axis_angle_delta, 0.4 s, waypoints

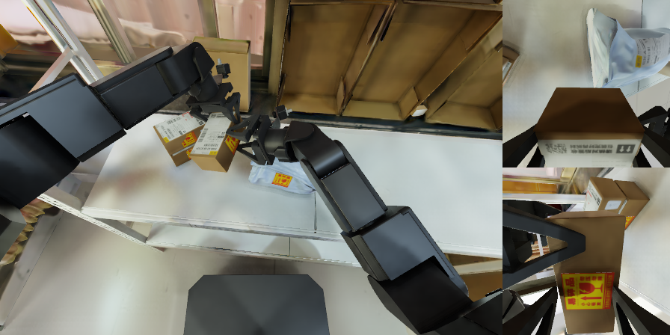R 543 58 219, 32 87 -37, -13 -35 -93, 56. L 609 89 209, -13 -35 -93, -31 -87 37, 73. Base. Camera 218 24 651, 50 0 -87, -1 -100 0

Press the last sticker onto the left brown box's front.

right position: -0.4 -1.2 0.4; rotation: -0.93 -0.36 -0.10 0.5; gripper: 5.6
left position: 0.0 -0.2 0.0; rotation: -0.59 0.29 -0.76 0.9; gripper: 5.5
